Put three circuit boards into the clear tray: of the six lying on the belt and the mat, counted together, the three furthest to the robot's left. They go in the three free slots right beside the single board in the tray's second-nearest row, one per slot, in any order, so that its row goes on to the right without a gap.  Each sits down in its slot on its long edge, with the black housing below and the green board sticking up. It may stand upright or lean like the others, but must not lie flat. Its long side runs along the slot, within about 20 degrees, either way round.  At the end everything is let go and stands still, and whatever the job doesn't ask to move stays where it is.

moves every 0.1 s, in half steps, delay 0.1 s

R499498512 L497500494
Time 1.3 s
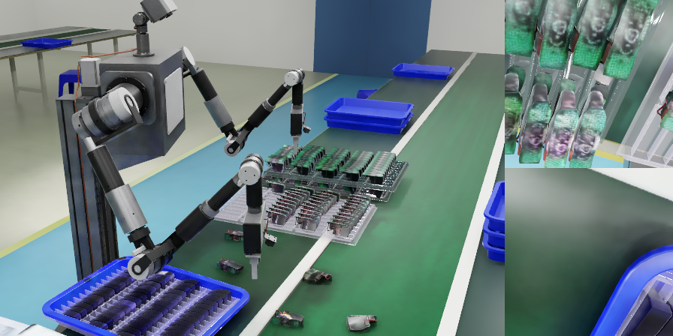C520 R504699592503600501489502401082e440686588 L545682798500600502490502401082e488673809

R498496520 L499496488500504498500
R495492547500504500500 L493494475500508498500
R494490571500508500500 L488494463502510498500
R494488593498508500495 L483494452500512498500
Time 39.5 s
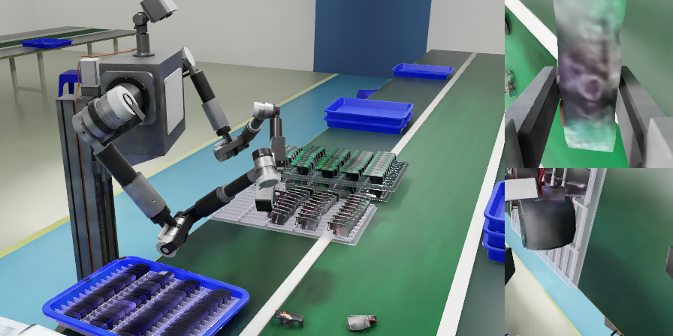C520 R513672653507569572493572431069e450682627 L521680674500574433496567574023e489673792

R500476478e519494470 L493506569517446546490
R500484486e511498471 L493506569517446544490
R499496492 L493506569519442542490
L493506569520440540490
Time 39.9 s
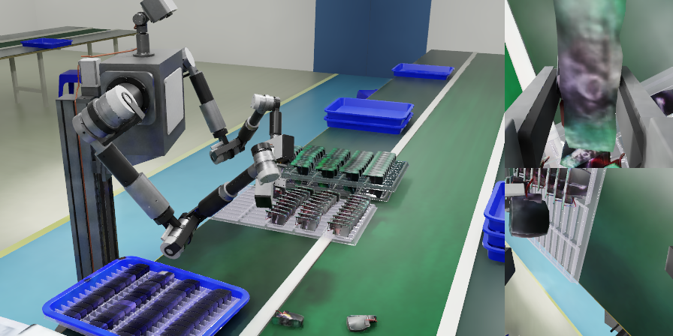C520 R513667648508569572493572431069e454680622 L520682693497583445439542567023e485676792

L493506567520440538490e494504503
L495508569520440536490e499502506
L496510573520438532490
Re500502484 L495506569519436530490
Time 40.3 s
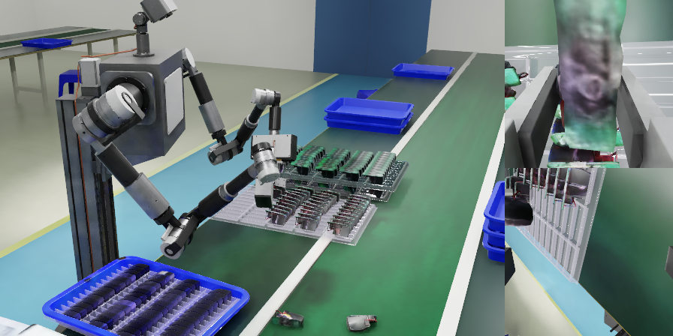C520 R513667648508569572493572431069e455680621 L519684708495590458407511534023e483677790

Re500502482 L491508567521436528490
L493508569521436528490e494504499
L493508569521434526490e496504504
L496508573524434522490
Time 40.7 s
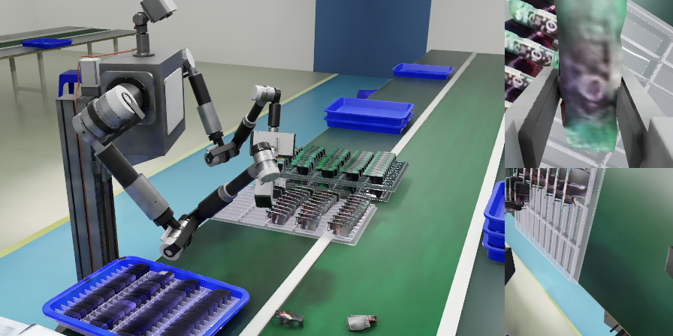C520 R513667648508569572493572431069e454681620 L517686724493595470402488484023e479679788

L493508569524434518490
L493508567522432516490
L493508569522432516490
L493510569524432514490e495504509
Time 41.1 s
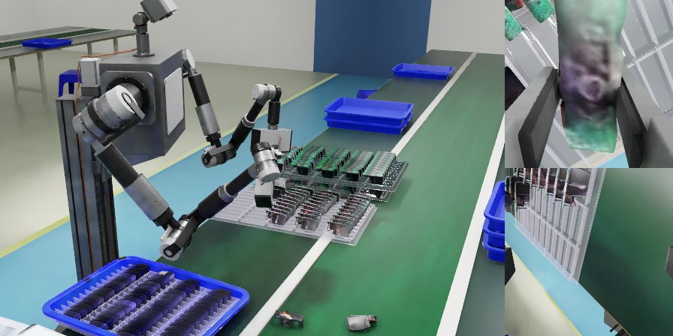C520 R513667648508569572493572431069e454681619 L516687738492598483421483441023e477680786

L494532561521440508490e487512532
L496554557519450506490
Re501500488 L496562535511472505490
Re501500488 L499560512504492502490
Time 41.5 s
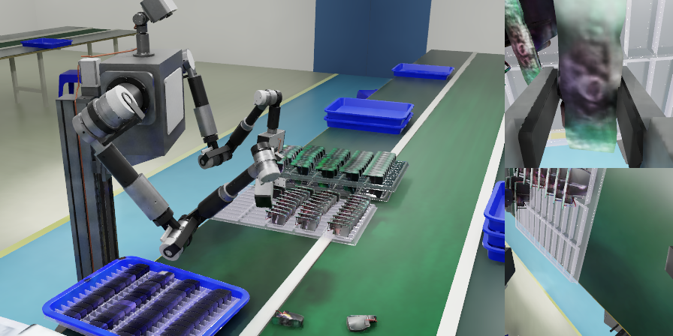C520 R513667648508569572493572431069e454681619 L515693751490599494457490410023e473683789

L498544504
L496526504e493506525
L498512502e498502518
L500504502
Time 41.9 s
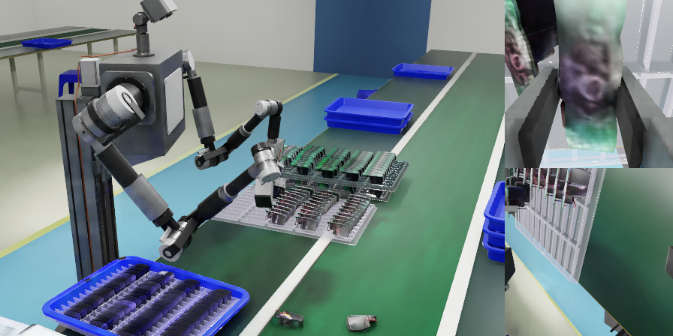C520 R513667648508569572493572431069e454681618 L515703753489599496461492408023e469686795

hold
hold
L500506500
L502514500498502500490
L502516500
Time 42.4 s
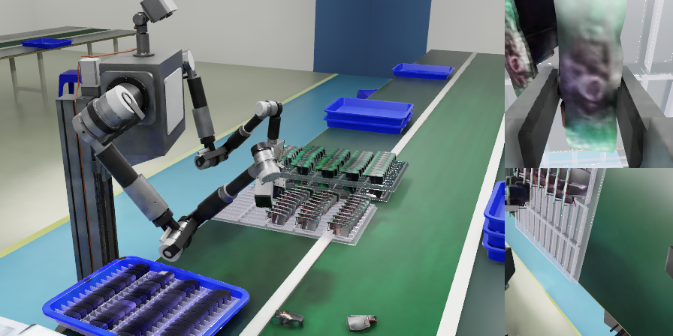C520 R513667648508569572493572431069e454681618 L515703753489599496461492408023e469686796

L500516500498500500490
L500516500494500503490
L498516502490500505490
L500516502487500505490
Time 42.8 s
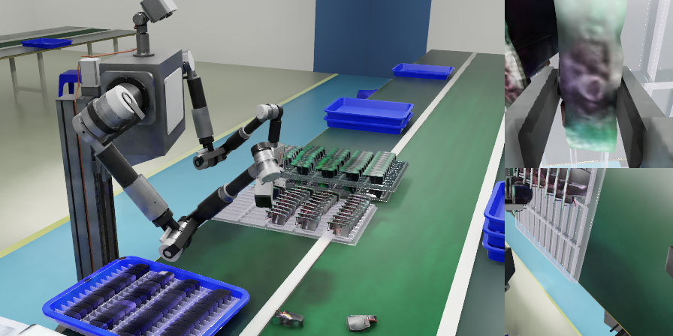C520 R513667648508569572493572431069e454681618 L515707753488599492460488409023e466687798

L500516502487500505490
L500514502490500505490
L500512500492500505490
L500510500
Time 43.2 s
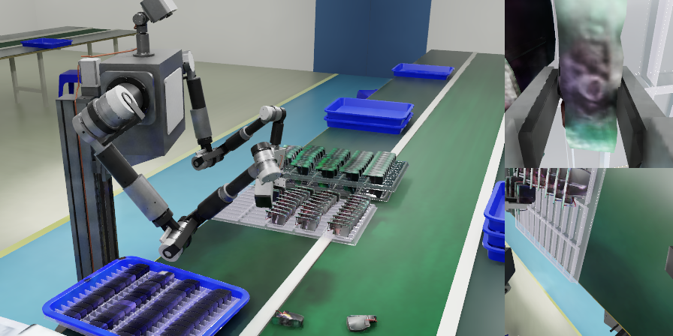C520 R513667648508569572493572431069e454681618 L515710752484597484460479411023e464688799

L500506502
hold
hold
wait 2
L498500500500500500514
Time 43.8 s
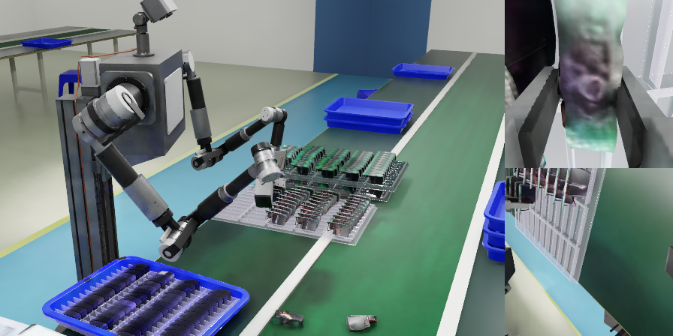C520 R513667648508569572493572431069e454681618 L515711753483597483461477411023e463688800

L500500500500500500509
hold
hold
hold
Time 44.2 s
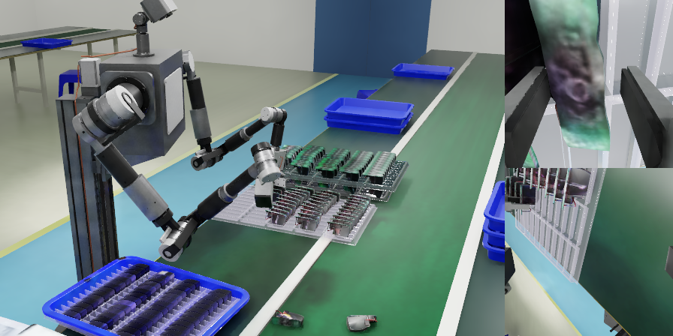C520 R513667648508569572493572431069e454681618 L515711752483597482461477411032e463688800

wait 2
L500494500
L500488500
L500472498
L504456498
L513446495
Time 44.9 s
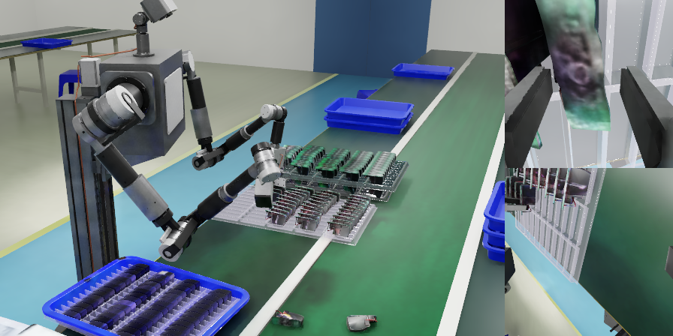C520 R513667648508569572493572431069e454681618 L515708753483597483461477411032e465687798

L521442488
L523448486
L523454487
L517468492
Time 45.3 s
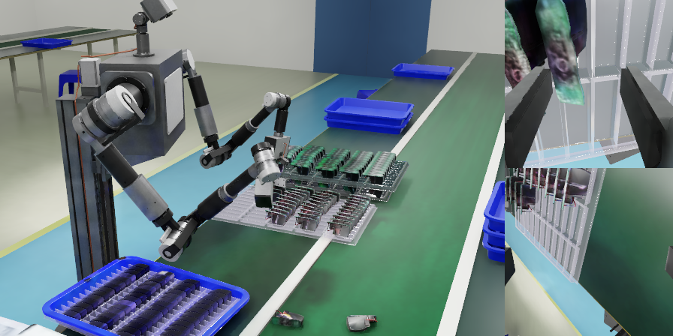C520 R513667648508569572493572431069e454681618 L519697751483597483461477411032e472684793

L511480493
L504492496e513494511
Le507498513
hold
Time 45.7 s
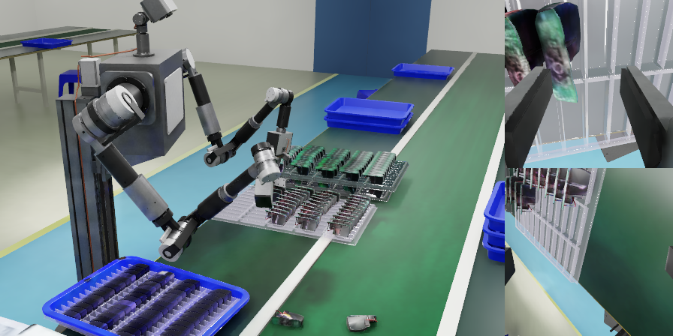C520 R513667648508569572493572431069e454681618 L521693750483597482461477411032e476681792

hold
hold
hold
hold
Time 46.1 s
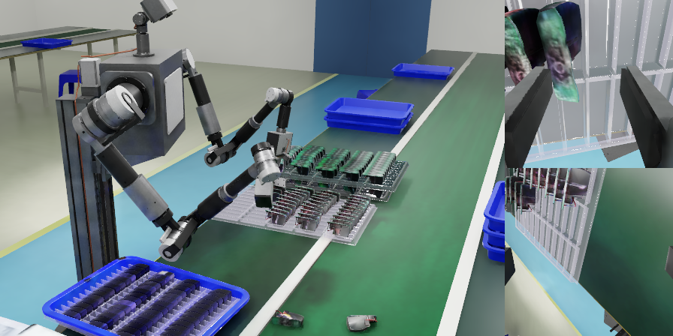C520 R513667648508569572493572431069e454681618 L521693750483597482461477411032e476681792

hold
hold
hold
hold
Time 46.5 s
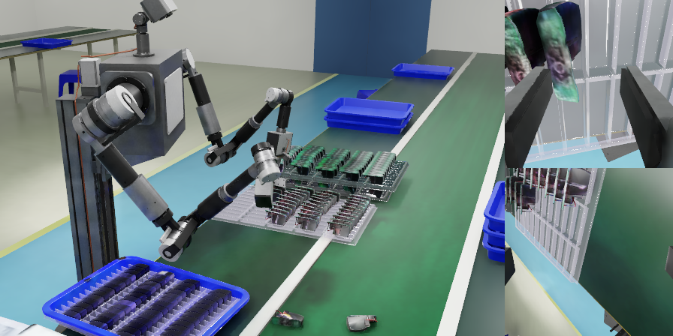C520 R513667648508569572493572431069e454681618 L521693750483597482461477411032e476681792

hold
hold
hold
hold
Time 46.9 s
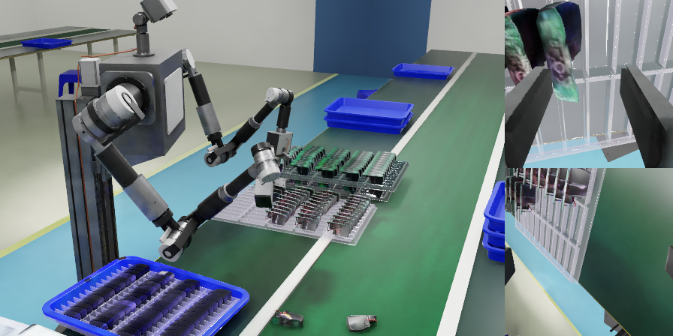C520 R513667648508569572493572431069e454681618 L521693750483597482461477411032e476681792

done
